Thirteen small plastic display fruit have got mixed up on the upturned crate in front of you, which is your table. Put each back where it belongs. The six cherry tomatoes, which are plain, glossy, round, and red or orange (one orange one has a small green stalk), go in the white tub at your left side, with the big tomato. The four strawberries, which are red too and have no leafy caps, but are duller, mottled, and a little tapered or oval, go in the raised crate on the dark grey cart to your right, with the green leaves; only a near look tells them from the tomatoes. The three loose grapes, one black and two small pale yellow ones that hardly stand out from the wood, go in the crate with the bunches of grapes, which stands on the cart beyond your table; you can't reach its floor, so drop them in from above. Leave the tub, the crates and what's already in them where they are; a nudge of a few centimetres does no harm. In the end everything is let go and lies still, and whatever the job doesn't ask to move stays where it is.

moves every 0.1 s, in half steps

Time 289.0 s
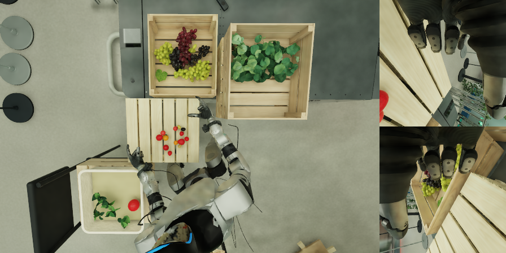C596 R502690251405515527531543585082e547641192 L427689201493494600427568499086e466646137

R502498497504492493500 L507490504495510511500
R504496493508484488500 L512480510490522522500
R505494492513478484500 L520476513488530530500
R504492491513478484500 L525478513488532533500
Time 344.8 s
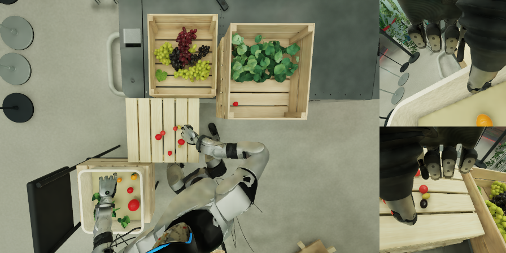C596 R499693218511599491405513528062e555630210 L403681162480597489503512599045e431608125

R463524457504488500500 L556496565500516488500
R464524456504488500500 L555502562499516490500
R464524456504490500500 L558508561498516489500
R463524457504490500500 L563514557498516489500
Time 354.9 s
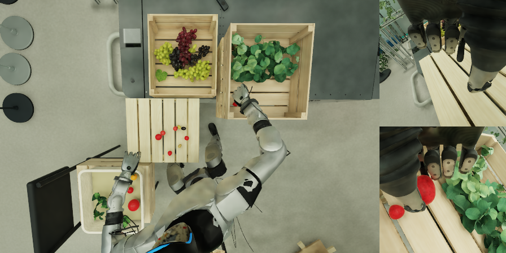C596 R564692264533594490444528578036e559615219 L430686187493599490528512595045e431621132

R540538516511520486490
R534526514510516488490
R526518512509512489490
R522512510509512489490
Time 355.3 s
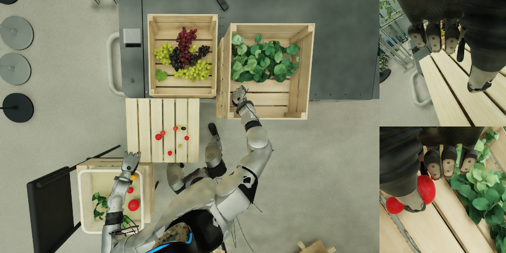C596 R565700264536593490450528582036e554624218 L430686187493599490528512595045e431621132

R518508509508510491490
R518504512507508493490
R520502510507508493490
R518500509506508494490
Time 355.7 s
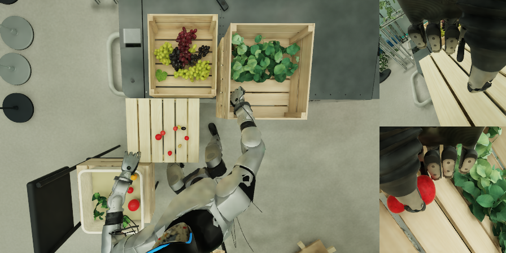C596 R564703263538592490454528584036e550628218 L430686187493599490528512595045e431621132

R516502508506506494490
R517496511506506494490
R520494510504506493490
R517492511503506495490
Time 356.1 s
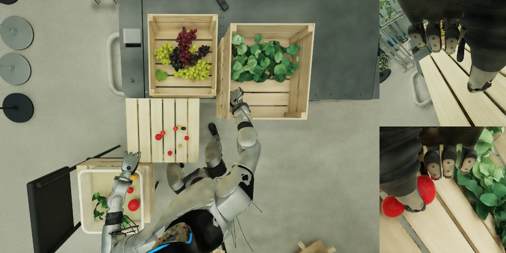C596 R564705263539592490455528585036e548630217 L430686187493599490528512595045e431621132

R520492510503504495527
R518490509505504496527
R518490509505504496520
R515488510504504498500
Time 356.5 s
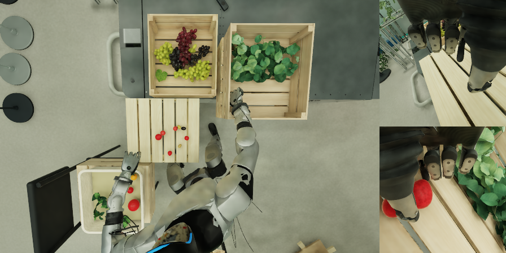C596 R564705263539591491456528585057e547631217 L430686187493599490528512595045e431621132

R520486510505504496500
R512490508
R507496504
R506498502
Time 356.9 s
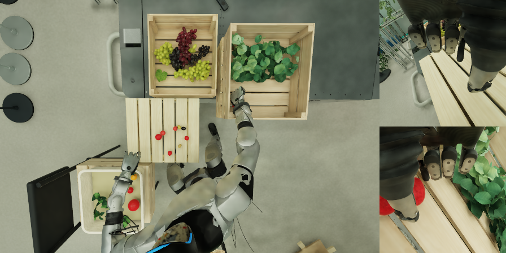C596 R566704264541591492457527586057e547630218 L430686187493599490528512595045e431621132

R503498502
hold
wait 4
R500472500 L511508509500496500500
R500444500 L520514520501492498500
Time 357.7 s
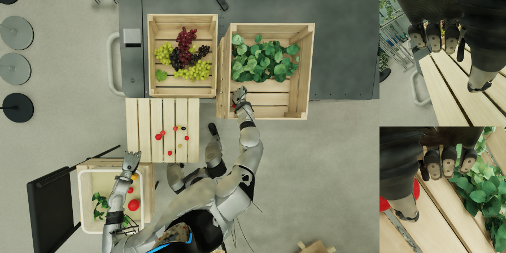C596 R569700264542590492458528586057e550627218 L431687189493599490526511596045e432622133

R495430518498492506500 L524518525501492498500
R480440530496486517500 L523518524500492500500
R494456527496488514500 L516514515500494500500
R486450515497486512500 L515514514497494501500
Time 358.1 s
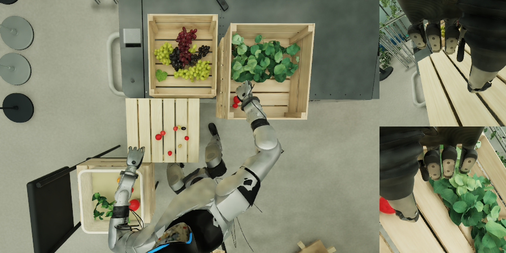C596 R568689269538592494450526582057e559616219 L435689193495599491522510597045e434627135

R475438505497484512500 L515514514497494501500
R470430502497482512500 L518514516498494499500
R450440489496482514500 L520514517500492500506
R441444481494482513500 L524516522500492500506
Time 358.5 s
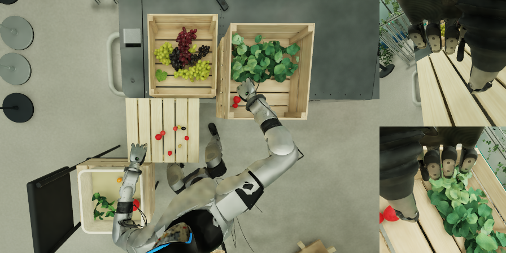C596 R565679269535594495441526577057e562606219 L438691196496599490519510598047e435630137

R450462485495488511500 L518512516500494500500
R449470484498490511500 L518514516498494499500
R444470476498488511500 L523516520498492499500
R435470468497486508500 L530518527498490499500
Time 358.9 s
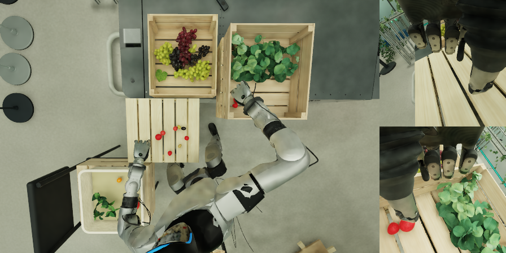C596 R556671264530595495433525570057e563596219 L442693201498600490513510599048e438635140

R427480465496484509500 L530518527500490500500
R427494462495484511500 L531518525500492500500
R430500462496484509500 L530518524499492502500
R432510461496484509500 L531518525497492501500
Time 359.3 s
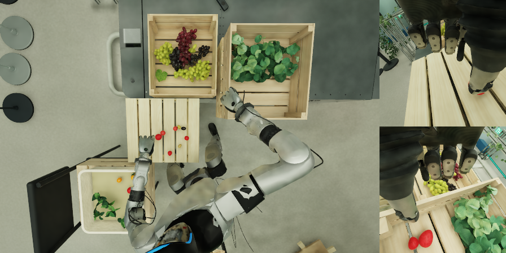C596 R544670257524597494425523563057e563593219 L447696206499600490507510599048e443639144

R434514462497484508500 L531520525497490501500
R435522461496484507500 L533520523498490499500
R438526460496484507500 L534520522500492500500
R442530458497484508500 L535518523499492502500
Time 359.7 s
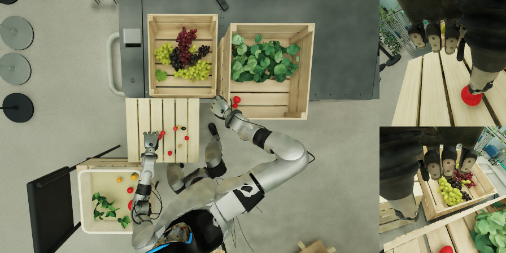C596 R533675249520598492419521555057e563598218 L453699211501599490500510599048e448643149

R444530457497484508500 L536518526499492502500
R462518473500488504500 L524510515
R466514476501488503500 L521510511499496502500
R467514474500490504500 L525508513
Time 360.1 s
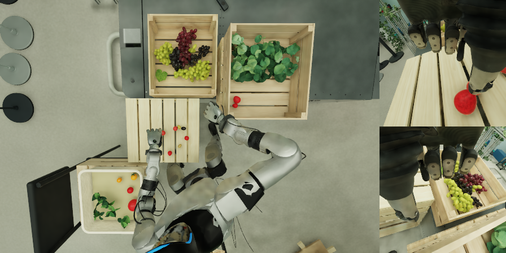C596 R527679244518598491415520549057e563604218 L456701214501599489494511599049e452645153

R461514468498490506500 L528510516499496502500
R474508481500492504500 L521504511
R478502483502494504500 L518504509
R480502483502494504500 L520502510500502500500
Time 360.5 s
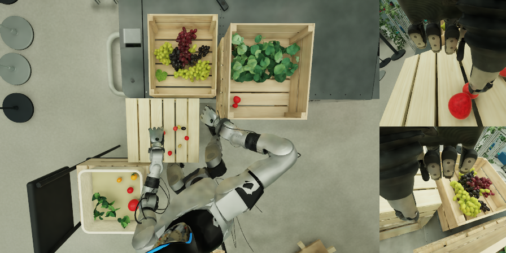C596 R523681240517598491413519546057e563608218 L458703215501599488491512599049e455646155

R477502480500494504500 L521502511
R480502483500494504500 L520500510502500501500
R480500483500496504500 L518500509
R479500484500496504500 L518500509
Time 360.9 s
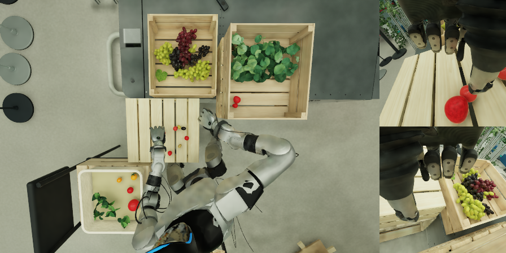C596 R521682237516598491412518544057e563609217 L460703216501599488489512599049e456646156

R482500484 L521502509500502500500
R484500485501496503500 L521500509
R485498490502496504500 L516498508
R490498493 L513498506
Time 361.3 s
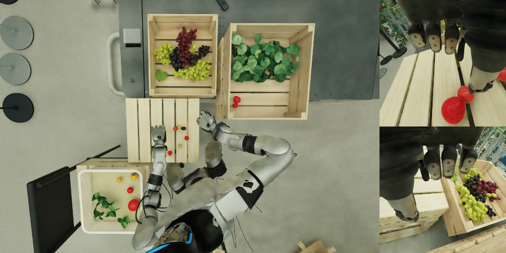C596 R519683236516598491411518542057e563611217 L461704217501599488488512598049e457646157

R492498495 L513498506
R492496495 L514496504
R491496496 L513496506
R491496496 L511496505
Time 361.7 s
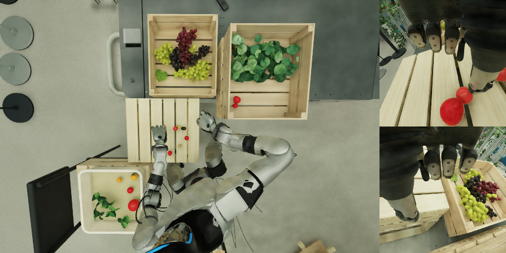C596 R519683235515598491411518542057e563611217 L462704217501599488489512599049e457646158

R494498498 L507498504
R496498500 L503498502
hold
hold
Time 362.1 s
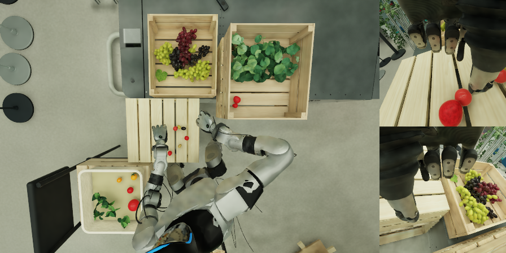C596 R518682235515599492411517542057e563611217 L462703218501599488490512599049e457646158

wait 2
L489518491
L477536480
L473554475
L476560475
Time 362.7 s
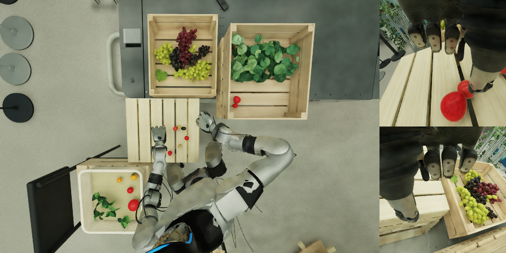C596 R518682235515599492411517542057e563611217 L460707216500599490491510599049e457646158

L483556482
L490550489
L495540492
L493536488
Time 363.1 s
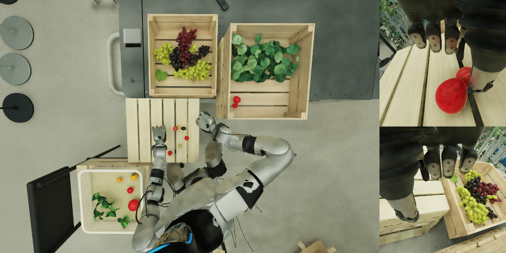C596 R518682235515599492411517542057e563611217 L459716216500600490491510599049e461645164

L496524488
L496518488
L497510491498496499484
L499506494498498499484
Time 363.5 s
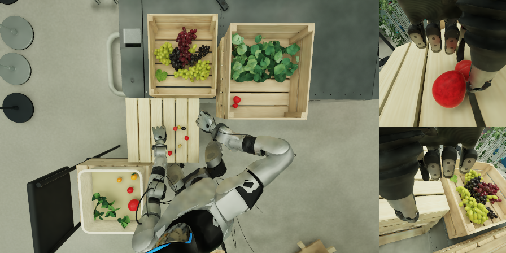C596 R518682235515599492411517542057e563611217 L458718215500599490491510599040e463644168

L499504494498498499493
L499504494
L500504496
hold
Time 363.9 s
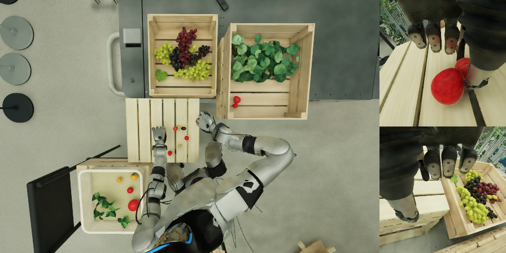C596 R518682235515599492411517542057e563611217 L458719214500599489490511599036e463644168

L500502500498500499465
L500500500500500500465
L500500500500500500476
L498500499500500500476
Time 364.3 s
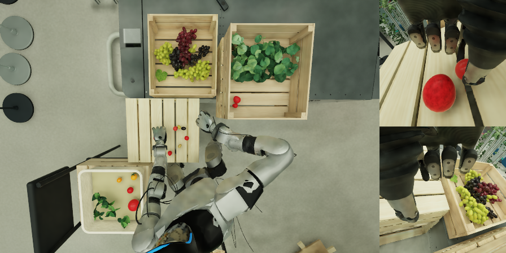C596 R518682235515599492411517542057e563611217 L458719214501599489490511599027e463644168

L497500498500500500476
L498482499
L500464500
L505434508
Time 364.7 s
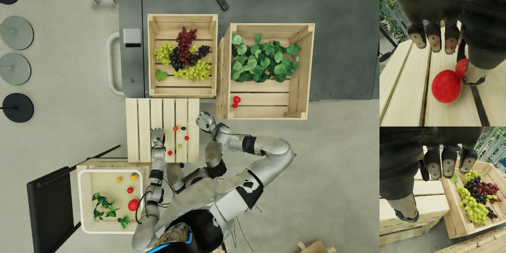C596 R518682235515599492411517542057e563611217 L456717212501599487488513598027e460645163

L511412516
L514434516
L512464515
L507490504
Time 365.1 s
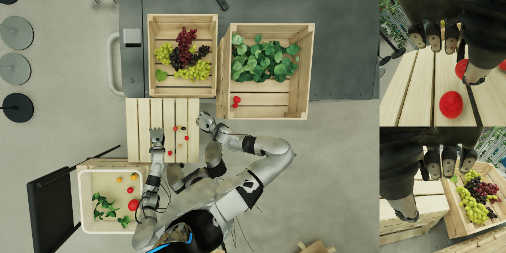C596 R518682235515599492411517542057e563611217 L458707214502599488490512599027e455646156

hold
hold
hold
hold
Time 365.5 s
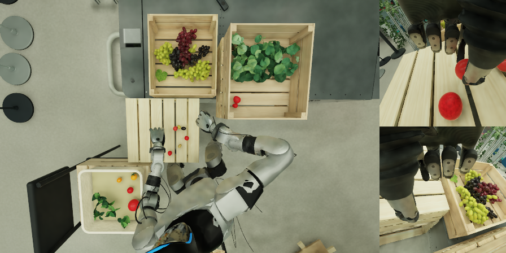C596 R518682235515599492411517542057e563611217 L458706214502599489490511599027e455646156

L475494487501498503490
L452488471500496504490
L439480465500494504490
L441474469502494501490
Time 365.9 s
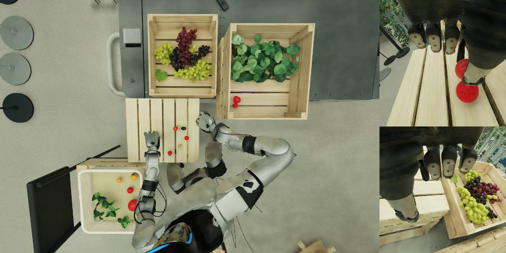C596 R518682235515599492411517542057e563611217 L450705209498599488488512599027e451644150

L443470470502494501490
L441468469502492501490
L442464468502492501490
L441464467501492503490
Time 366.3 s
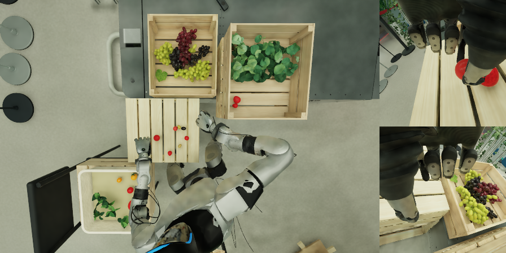C596 R518682235515599492411517542057e563611217 L439700202496599487484512598027e445640143

L441462467501494503490
L441462467501492503490
L442462465501492503490
L440460464501492503490
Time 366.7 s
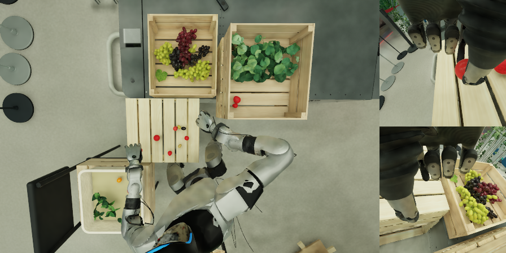C596 R518682235515599492411517542057e563611217 L431695195494599485481513597027e440635137

L438460463500492504490
L438460463501492506490
L441462462501490506490
L439462458503490507490
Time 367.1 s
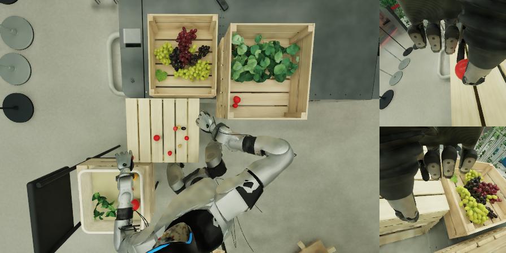C596 R518682235515599492411517542057e563611217 L421690187492598482477515596027e437629131

L439464458503490507490
L437466454502490508490
L437468454502490508490
L436470452502490508490
